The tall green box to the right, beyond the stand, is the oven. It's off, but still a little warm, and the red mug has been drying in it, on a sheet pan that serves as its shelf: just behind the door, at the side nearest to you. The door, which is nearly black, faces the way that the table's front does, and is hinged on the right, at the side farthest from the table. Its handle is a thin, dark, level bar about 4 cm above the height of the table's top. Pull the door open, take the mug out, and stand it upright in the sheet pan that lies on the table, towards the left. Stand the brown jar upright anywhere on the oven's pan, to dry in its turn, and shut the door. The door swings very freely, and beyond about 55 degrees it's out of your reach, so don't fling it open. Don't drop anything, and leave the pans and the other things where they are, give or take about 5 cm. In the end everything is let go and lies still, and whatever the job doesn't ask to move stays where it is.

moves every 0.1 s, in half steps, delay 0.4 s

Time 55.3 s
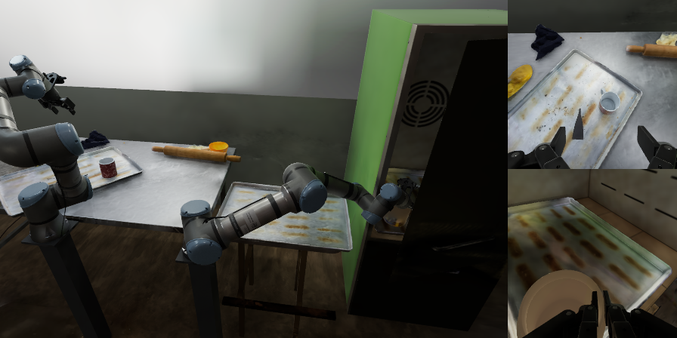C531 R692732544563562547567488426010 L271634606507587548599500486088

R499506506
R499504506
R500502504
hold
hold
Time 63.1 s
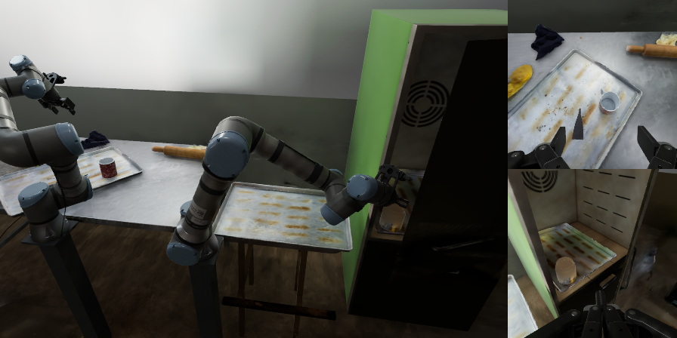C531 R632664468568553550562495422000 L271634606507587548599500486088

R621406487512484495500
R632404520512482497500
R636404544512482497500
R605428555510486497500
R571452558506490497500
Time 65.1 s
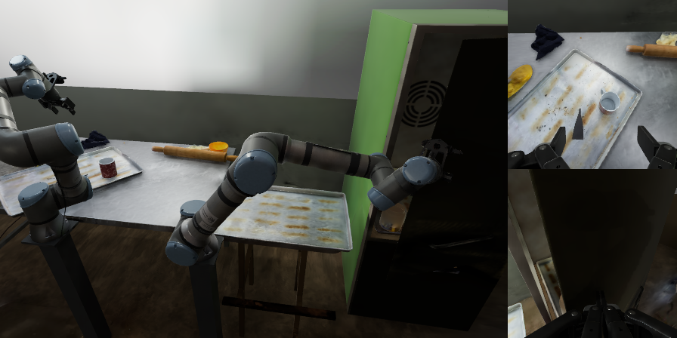C531 R657638475561543567574500433000 L271634606507587548599500486088

R492500547
R492500547
R492500549
R492500549
R492500549
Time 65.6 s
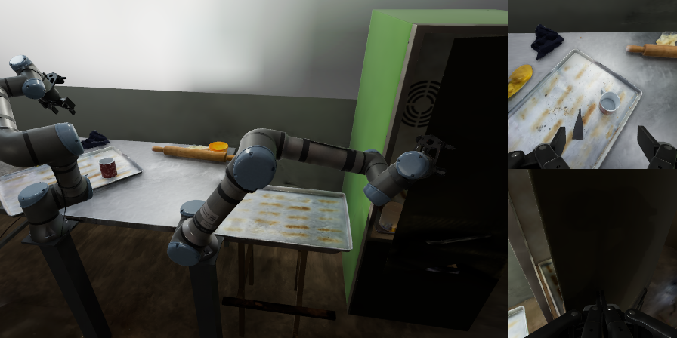C531 R656638482561543567574500433000 L271634606507587548599500486088

R492500549
R494500547
R494500547
R496500547
R496500549
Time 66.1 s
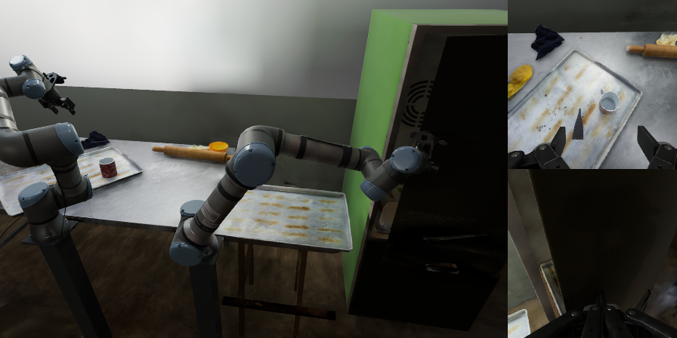C531 R655638489561543567574500433000 L271634606507587548599500486088

R496500549
R496502549
R496502549
R496502549
R496500547
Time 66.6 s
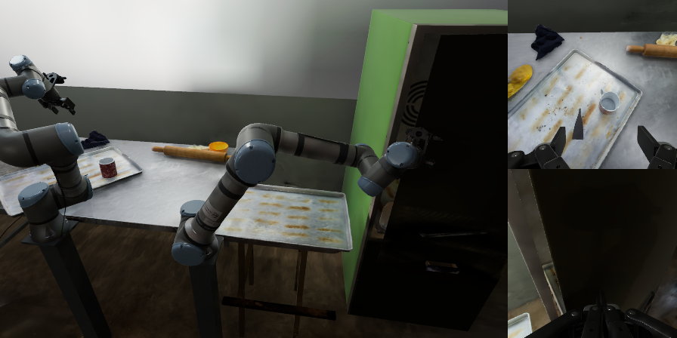C531 R654638496561543567574500433000 L271634606507587548599500486088

R498500546
R498500546
R498500548
R500500548
R501500550
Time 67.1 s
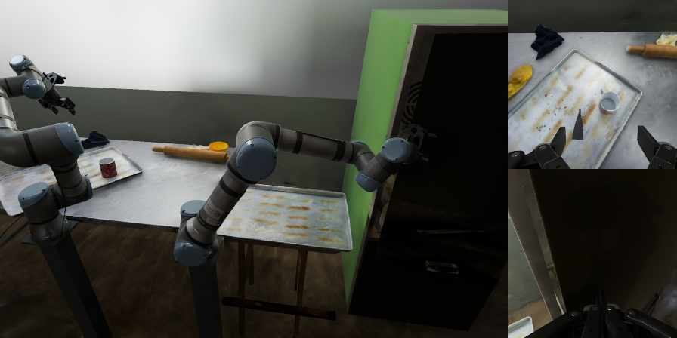C531 R654638504561543567574500433000 L271634606507587548599500486088

R501500550
R501500550
R500500546
R500500546
R502500546
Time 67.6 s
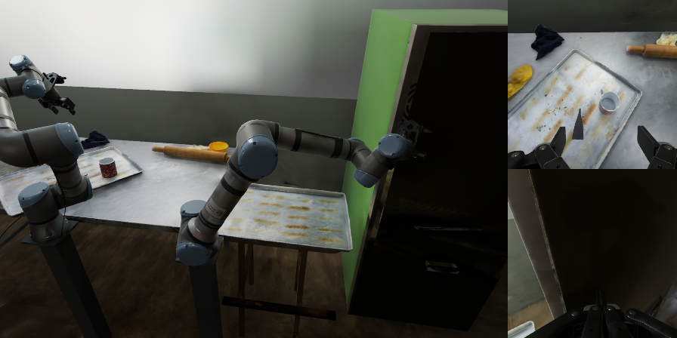C531 R654638511561543567574500433000 L271634606507587548599500486088

R502500548
R502500548
R504500550
R504502550
R506502550
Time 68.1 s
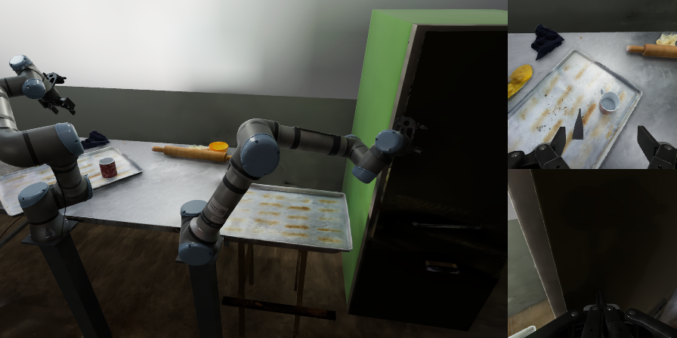C531 R654637518561543567574500433000 L271634606507587548599500486088

R506504548
R506504544
R506504542
R505504532
R504504522
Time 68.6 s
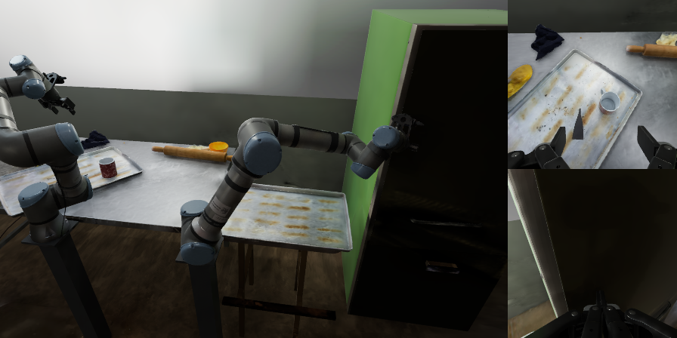C531 R654637525561543567574500433000 L271634606507587548599500486088

R482478480
R458454439
R434430410500500500540
R414412387500502500540
R397406383500502500540
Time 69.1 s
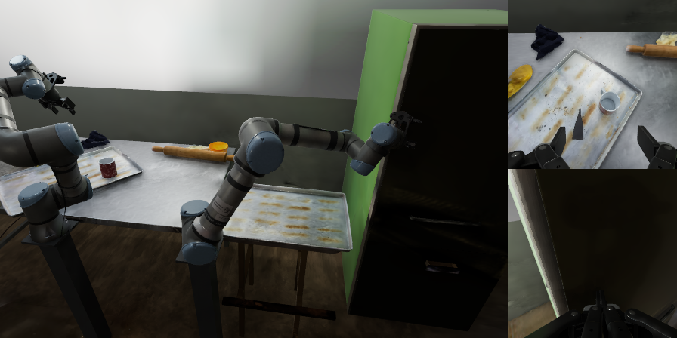C531 R655637531561543567574500433000 L271634606507587548599500486088

R417426409500500500540
R412426410500500500540
R436448435500500500540
R454464454500500500540
R471478470500500500540
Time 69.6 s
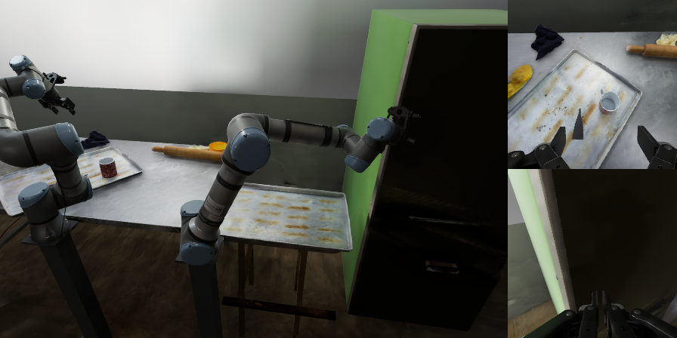C531 R646627519561543567574500432017 L271634606507587548599500486088

R484490483500500500540
R491496489500500500531
R495498492500500500517
R500500496500500500508
R502502500500500500505
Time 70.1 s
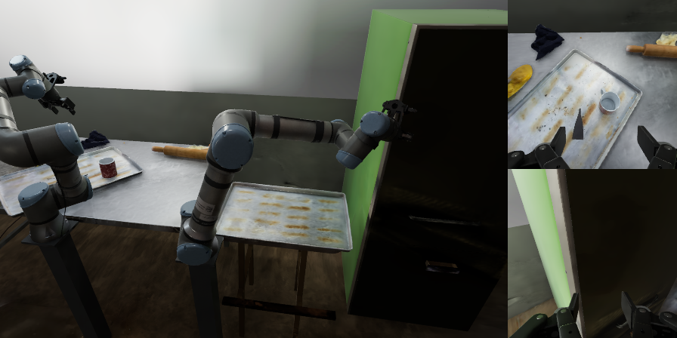C531 R637620511561543567574500433057 L271634606507587548599500486088

hold
R502502504
R502502504
R502502504
R502502502
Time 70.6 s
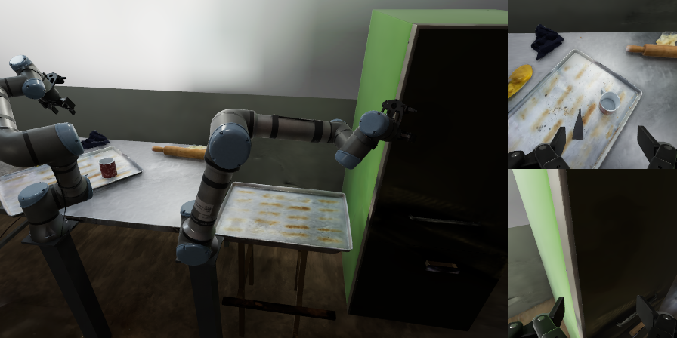C531 R636619509561543567574500433088 L271634606507587548599500486088

hold
hold
hold
hold
hold
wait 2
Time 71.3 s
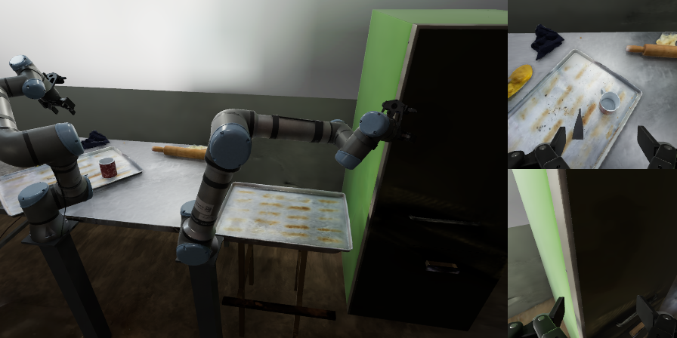C531 R636619509561543567574500433088 L271634606507587548599500486088

hold
hold
hold
hold
hold
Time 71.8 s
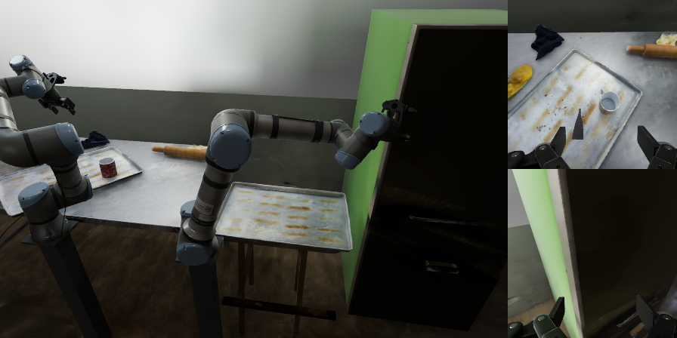C531 R636619509561543567574500433088 L271634606507587548599500486088

hold
hold
hold
hold
hold
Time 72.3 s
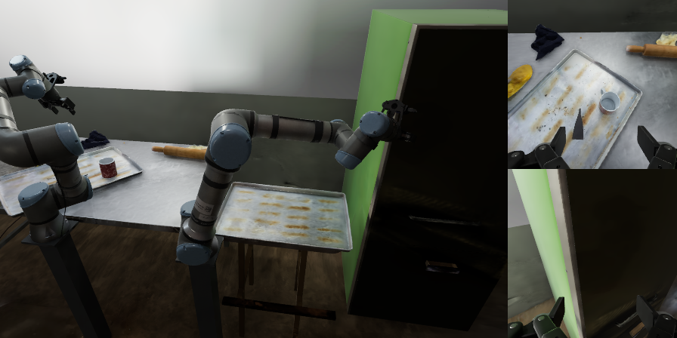C531 R636619509561543567574500433088 L271634606507587548599500486088

done
